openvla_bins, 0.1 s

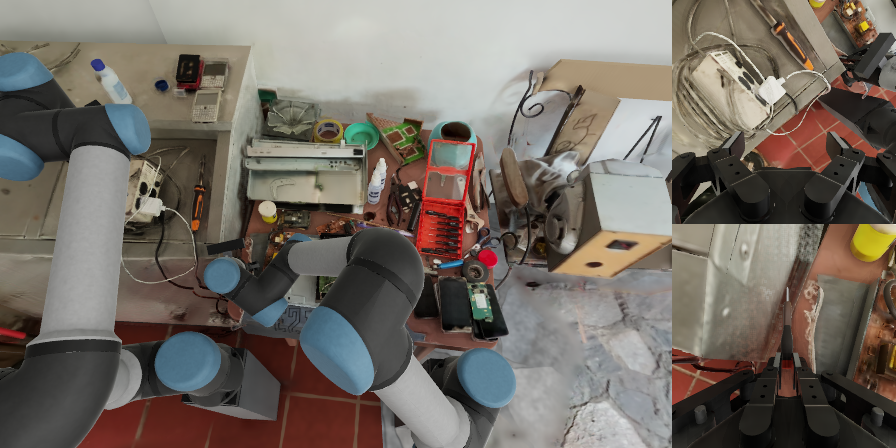R -278 131 1120, -11 7 99, 97 -22 12, 10. L -488 -89 844, 1 50 87, 71 61 -36, 85. Camera 1067, 0 -49 -87

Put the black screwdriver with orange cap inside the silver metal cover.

136 122 122 128 128 128 1 128 128 128 128 128 128 255
